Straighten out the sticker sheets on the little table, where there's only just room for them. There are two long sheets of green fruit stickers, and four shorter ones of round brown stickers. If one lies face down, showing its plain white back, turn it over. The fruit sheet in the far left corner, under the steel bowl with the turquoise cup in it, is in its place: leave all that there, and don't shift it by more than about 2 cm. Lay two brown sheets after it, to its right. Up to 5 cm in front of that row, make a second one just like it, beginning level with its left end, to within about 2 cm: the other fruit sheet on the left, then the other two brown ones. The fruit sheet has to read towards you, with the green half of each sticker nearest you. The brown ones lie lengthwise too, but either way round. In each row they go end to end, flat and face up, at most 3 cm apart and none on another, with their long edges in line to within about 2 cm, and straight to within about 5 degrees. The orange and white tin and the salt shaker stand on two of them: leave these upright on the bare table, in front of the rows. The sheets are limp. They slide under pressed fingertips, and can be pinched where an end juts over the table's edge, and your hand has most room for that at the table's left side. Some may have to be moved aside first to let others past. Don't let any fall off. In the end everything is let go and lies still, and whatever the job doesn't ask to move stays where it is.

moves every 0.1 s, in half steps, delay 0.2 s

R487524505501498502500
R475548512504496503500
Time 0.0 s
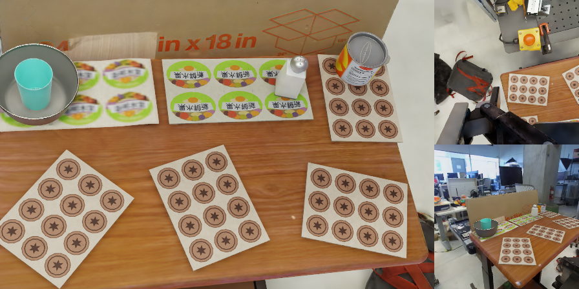C561 R589616312509598480401510504088e557540209

R461572520504494503500
R451586523506492503500
R447590525507494505500
R458568519507496505500
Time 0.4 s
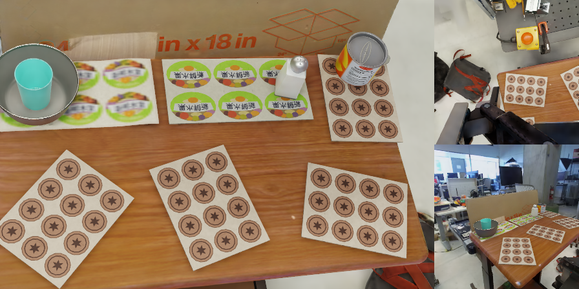C561 R586622313509598480400509501088e557540209

R460566518507498505500
R457568522507498505500
R451578523507496505500
R458566519506498503500
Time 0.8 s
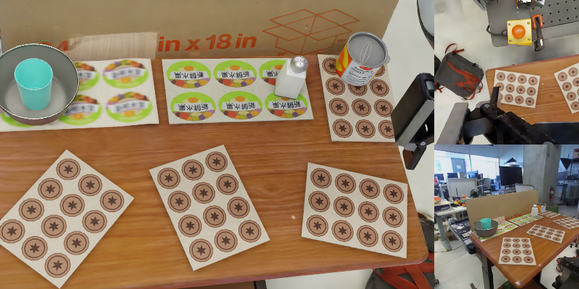C561 R580633315508598482400508497088e557540212

R456570520506498503500
R455572523507498505500
R452580525507496505500
R461566520507498505500
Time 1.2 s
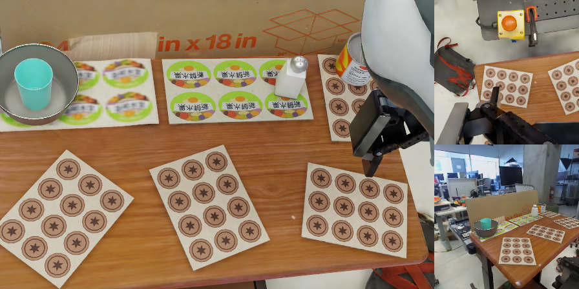C561 R575644318507598484400506494088e557540215

R459568521507498505500
R455572523507498505500
R451578523507496505500
R458566519506498503500
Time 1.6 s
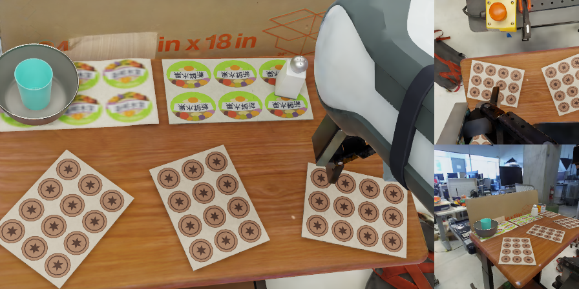C561 R569654321506599487401505491088e557540220

R456568520506498503500
R455572523507498505500
R452580525507496505500
R461566520507498505500
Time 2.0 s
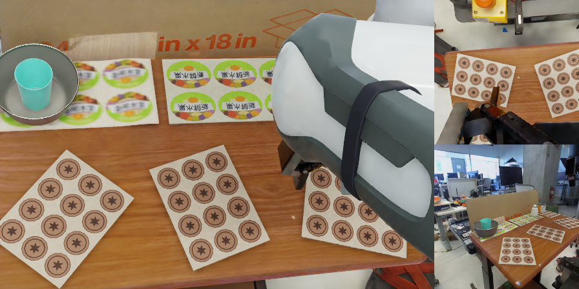C561 R563666323505599489401504488088e556541227

R459570521506496503500
R455572523507496505500
R452580525507496505500
R458568519505498504500
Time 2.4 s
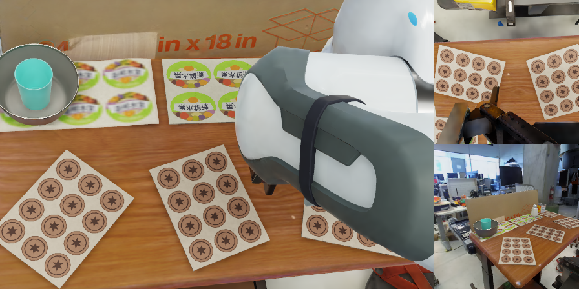C561 R558675326504600491401503485088e555542233

R461566520505498504500
R463564523507498505500
R460566527507496505500
R457572526507496505500
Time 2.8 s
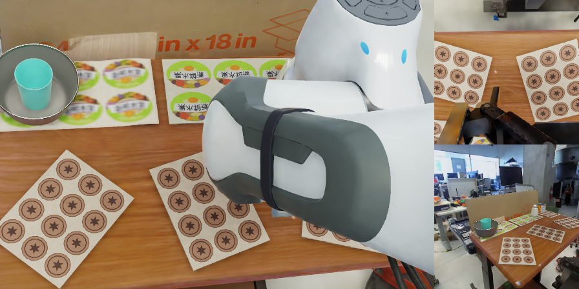C561 R552686328503600493402502482088e554544242

R454578528507494505500
R451584532507494505500
R451586534507494505500
R460570531506496503500
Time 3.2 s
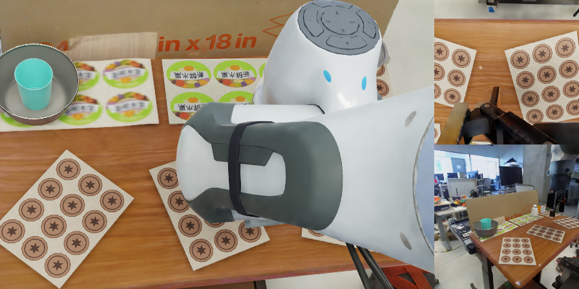C561 R546696330502600496402501478088e552548250

R464566534506496503500
R468560534506496503500
R470552533506496503500
R479546528504488503500
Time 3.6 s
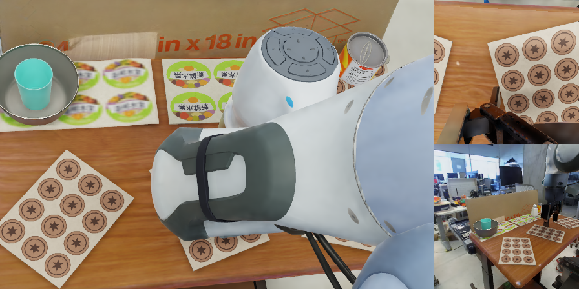C561 R540708333501600499403500475088e550554260

R486542524504480503500
R491528521504480503500
R496524518503478501500
R500522516503478501500
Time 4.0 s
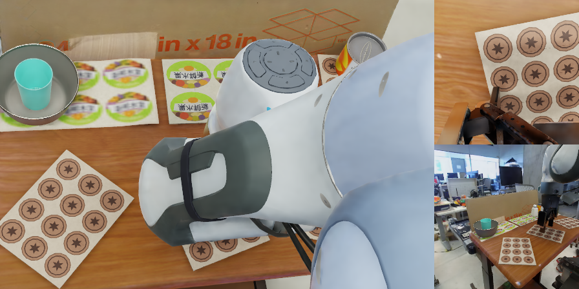C561 R538714334500600499405500468088e549558266

R502516515504482500500
R502518512503484501500
R501518511503486501500
R501518511503486501500
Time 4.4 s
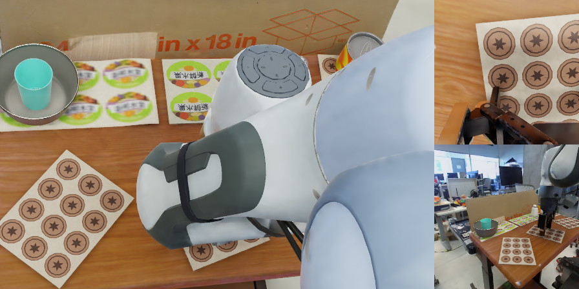C561 R537717334500600499408500461088e549560268

R501518506501488502500
R503518501501490502500
R503518501499492503500
R501518502500494500500
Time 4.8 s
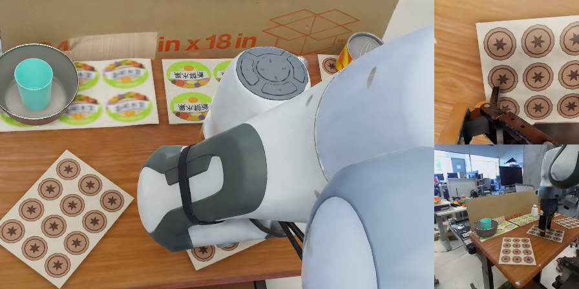C561 R537717335500600499410500457088e549560268

R501518502
R501518502
R501518502
R501518502
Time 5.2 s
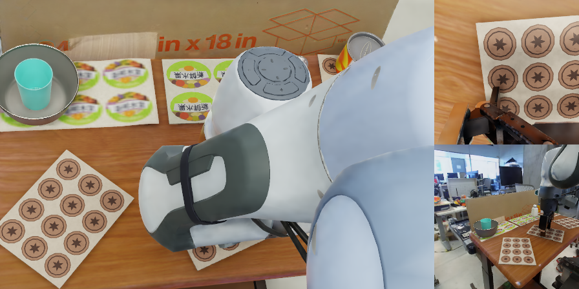C561 R538717335500600499411500455088e549560268

R501518502
R501518502
R501518502
R501518502
R501518502
R501518502
R501518502
R506518490500494500500
R509516479497492499500
R510516474497488499500
R512516468497486499500
R514518463496484500500
R515520457496482500500
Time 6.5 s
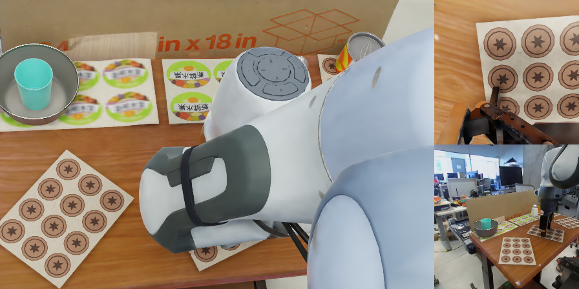C561 R538717334500600499412500453088e549560268

R517520452494478501500
R517522449494474501500
R517520449494466501500
R517518452496462500500
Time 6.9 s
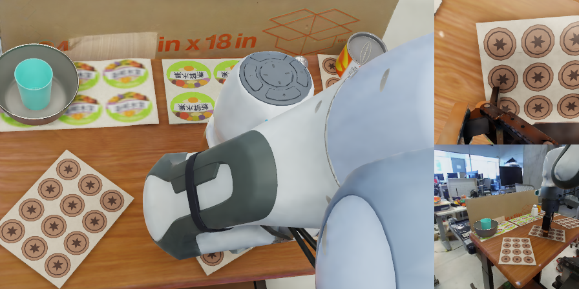C561 R539717333500600499416500445088e550560268

R517514452496456500500
R515512453497452502500
R515512453497448502500
R515512453497446502500
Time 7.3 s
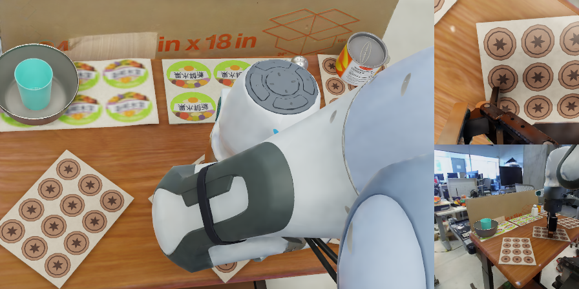C561 R540717331501600499428500430088e553559267

R515512453497446502500
R512512452497446502500
R510512453495444503500
R509512451495444503500
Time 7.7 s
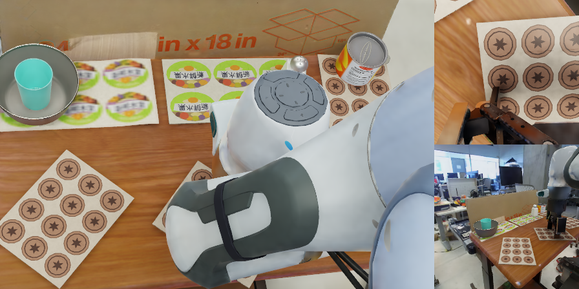C561 R543717328501600499449500414088e556558266

R508512452495444503500
R508512452497444502500
R506510453497444502500
R506510453497446502500
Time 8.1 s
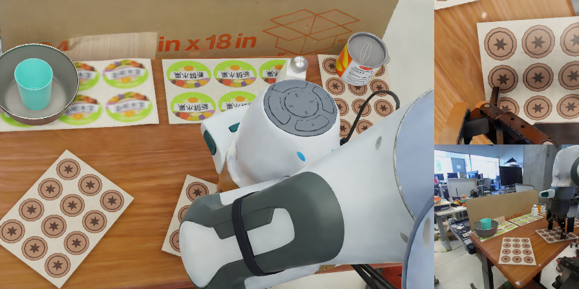C561 R545717325501600499474499403088e559557265

R503506460497454504500
R502502467499460503500
R500502470499474503500
R498502476499484503500
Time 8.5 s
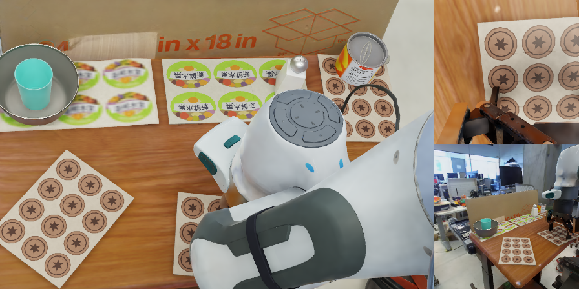C561 R546717323501600499499499400088e561557264

R496504484499492503500
R494506490
R492508498
R491508500501498502500
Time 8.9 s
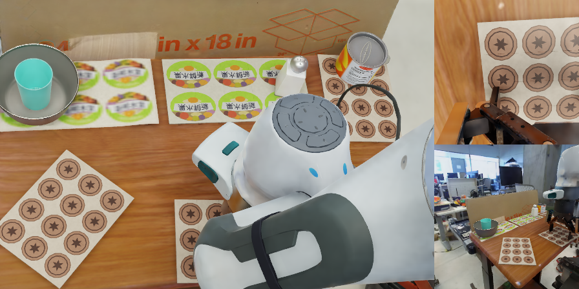C561 R546717322501600499506499400088e562557264

R492508502
R494508501
R494508501
R494508501
R494508501
R494508501
R494508501
R494508501
R496508500
R497508499
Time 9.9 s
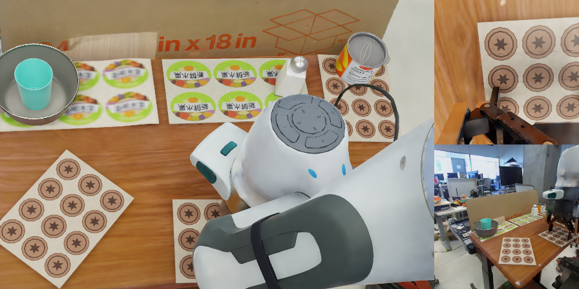C561 R545717322500600500507500400088e562557264

R496508497
R496508497
R498508497
R498508497
R498508497
R498508497
R498508497
R498508497
R503506489496500500500
R509506479
R512506473493498499500
R515504466493496499500
R519502464495496498500
R521500463495496498500
R525498459495494498500
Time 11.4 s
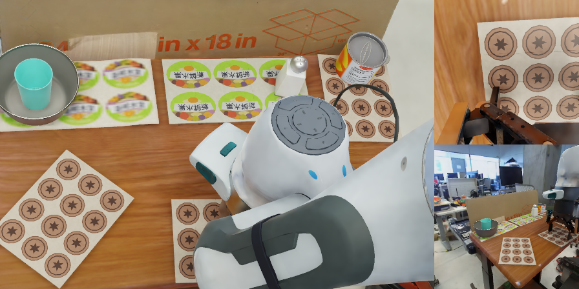C561 R545717322500600500508500400088e562557264

R527498455495494498500
R530498451496492497500
R532496450496492497500
R527496455496494497500
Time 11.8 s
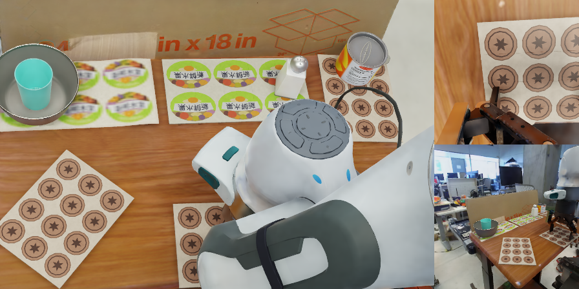C561 R546717321500600500510500401088e563557263

R528496459496494497500
R525496463496494497500
R524496468496494497500
R522496469
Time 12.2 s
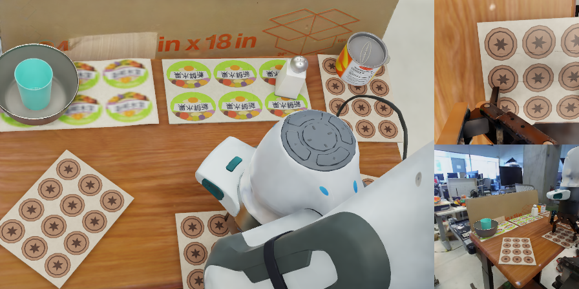C561 R548717318500600500513500401088e564556262

R519498476
R514500481497500499500
R510504485
R506506490
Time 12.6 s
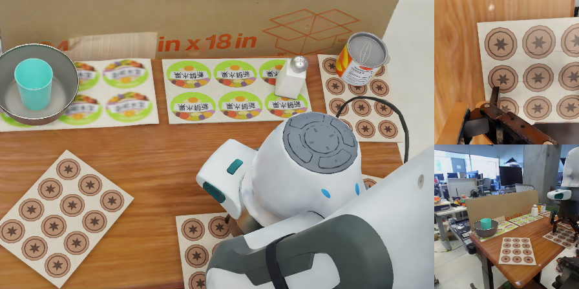C561 R548717318500600500515500401088e564556262

R506506490
R506506490
R506506490
R506506490
R506506490
R506506490
R506506490
R506506490
R506506490
R506506490
R506506490
R506506490
R506506490
R506506490
R506484490
R506462490
R498452492499496498500
R494444494499490498500
R473440497500478496500
R453440499500468496500
R436446501500460496500
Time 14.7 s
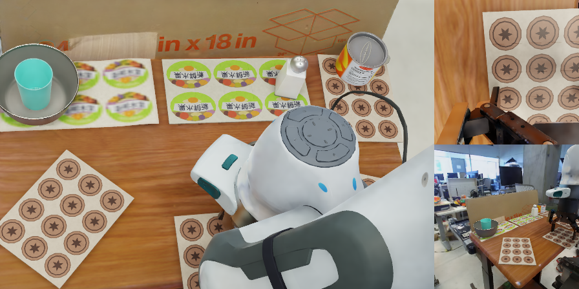C561 R544715318498600500518500402088e564555261

R429454503499456494500
R453462506499466494500
R451470511499464494500
R446474514499460494500
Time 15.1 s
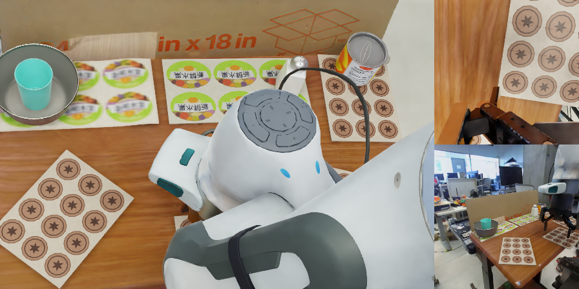C561 R532711319497600500537501407088e561553258

R458478514499468494500
R447482516499464494500
R439488518500460496500
R451490518500466496500
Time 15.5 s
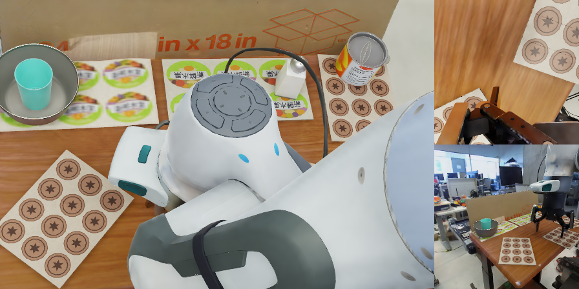C561 R521708320498600500555501416088e558553259

R444492520500464496500
R437494522499460494500
R450492521499466494500
R442494523500464496500
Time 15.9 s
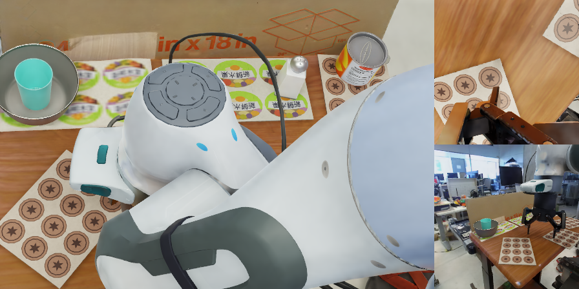C561 R512708321498600500568502426088e556554261

R438498528500460496500
R450498526500466496500
R442502528501464493500
R436506529501462493500
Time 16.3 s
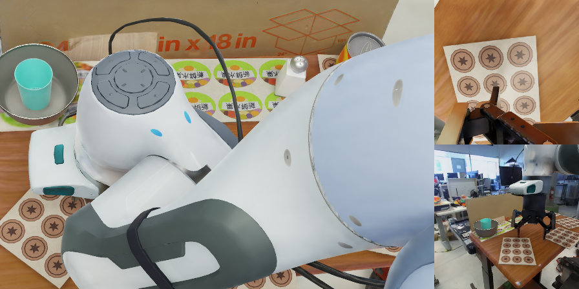C561 R502708323498600501580502440088e554557265

R448504527502468495500
R453506526502472495500
R463508528502474495500
R478512526502492495500
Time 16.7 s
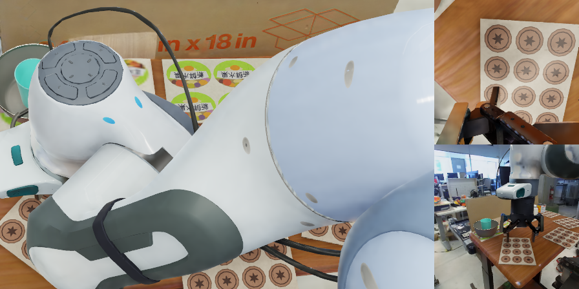C561 R491710325498600501589502455088e551561269

R493516524502508495500
R505520522501520493500
R511520519501526493500
R511516516502524495500
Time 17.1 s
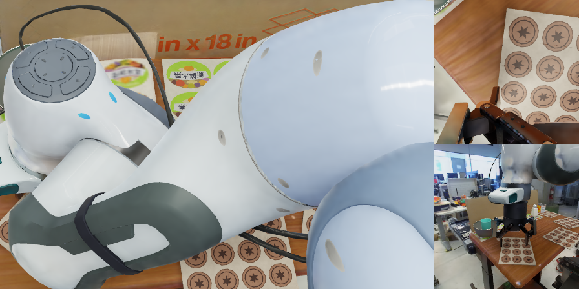C561 R486713327498600501591502458088e549565273

R510512513502520495500
R508508514504516495500
R507506512503512496500
R508508507503508496500
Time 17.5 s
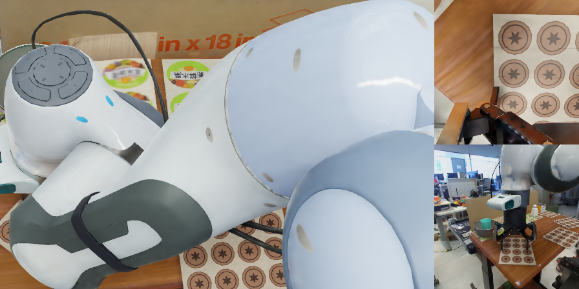C561 R487717327499600499586500449088e547567275

R511514503501506497500
R513512502
R513512502
R513512502
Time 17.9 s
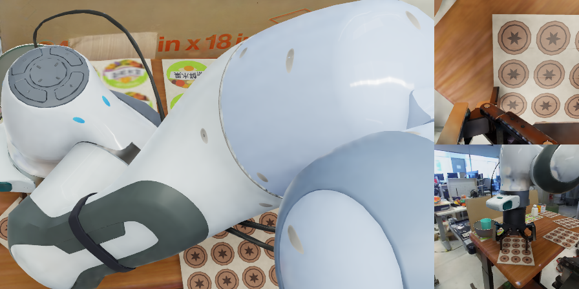C561 R487717327500600500584500446088e546567275

R513512502
R513512502
R513512502
R513512502
R513512502
R513512502
R513512502
R513512502
R513512502
R513512502
R523510492499506494500
R533506481497508490500
R536502478497510490500
R536500475498510492500
R542502469495514491500
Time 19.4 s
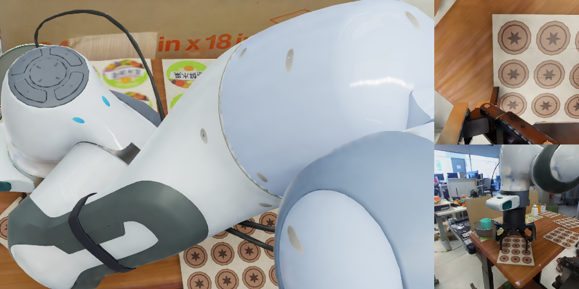C561 R487717327500600500583500445088e546567275

R547504465495516491500
R552506462495520491500
R555508458495524491500
R558506456496530493500
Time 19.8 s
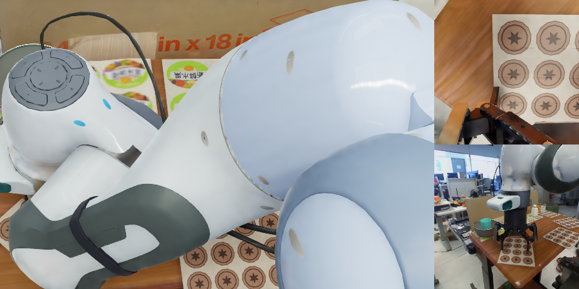C561 R488717326500600500581500441088e546567275

R561504454496534493500
R565504452496538493500
R566504450496542493500
R566504450496544493500
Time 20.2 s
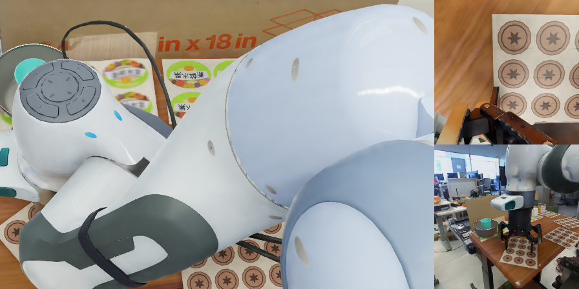C561 R491717323500600500572500431088e547565273

R567504447496546493500
R567504447496546493500
R566504445494546494500
R566502445494546494500
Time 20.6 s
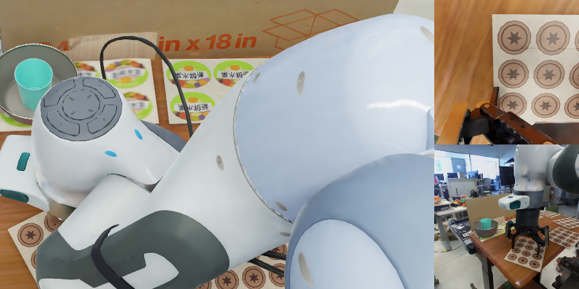C561 R495717320500600500557500418088e547562270

R564502446494546494500
R562502447496544493500
R560502448496540493500
R554502454496534493500
